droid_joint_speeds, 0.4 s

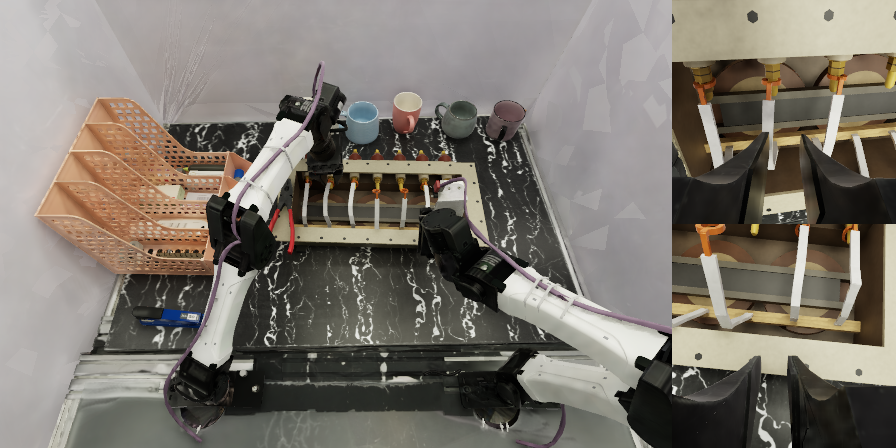R joints 39 69 42 -11 32 21, 302 -153 146, 86 3 -51, 4 -100 2, 22. L joints -26 141 147 -76 -1 -25, 456 64 137, 33 -14 -93, -4 -99 14, 22. Camera -94 31 847, 51 2 -86, 1 -100 -2

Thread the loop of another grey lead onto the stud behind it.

[0.35, 0.35, -0.27, 1.14, 0.46, -0.31, 0.75, 0.00, -0.04, -0.08, 0.05, 0.00, 0.01, 0.76]
